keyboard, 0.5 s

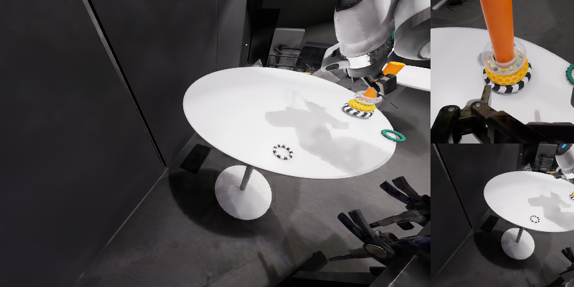R 525 195 454, 75 62 22, 20 10 -97, 88. Camera 329, 1 73 69, 100 -1 0

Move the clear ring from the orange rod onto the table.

> d10 f12 w8 k2 q5 l2
